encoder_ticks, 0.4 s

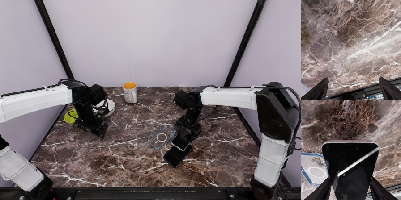R joints 42 107 79 -62 -6 81, 252 -169 59, -9 9 -99, -67 -75 -1, 72. L joints -32 89 70 -70 -1 -7, 233 259 112, 2 0 -100, -43 -90 -1, 94. Camera -175 -1 654, 76 0 -65, 0 -100 0
2531,3268,2942,1347,1975,2966,72,1684,3061,2850,1251,2036,1968,94

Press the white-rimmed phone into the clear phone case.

2627,3457,3213,1315,1929,3106,57,1685,3052,2848,1226,2040,1974,94
